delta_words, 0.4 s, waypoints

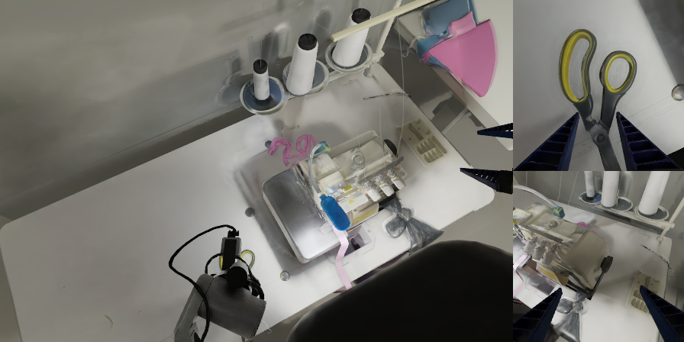R 457 651 323, -67 59 44, 55 1 83, 103. L -52 887 81, 1 96 27, 100 0 -3, 51. Camera 924, 0 92 39, 100 0 0

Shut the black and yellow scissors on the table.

R left 60 up 9 away 46 tipaway 3 cw 5 tipleft 3 close 5 L left 28 up 1 cw 16 close 40
